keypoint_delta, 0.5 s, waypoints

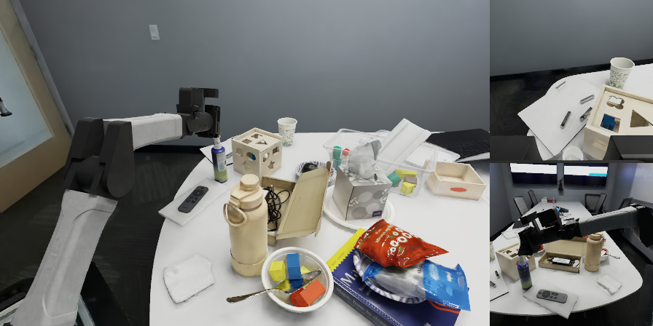R -116 366 805, 27 33 90, 96 0 -29, 20. Camera 569, -2 52 85, 100 4 0

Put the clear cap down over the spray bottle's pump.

R499507503505505496494505499
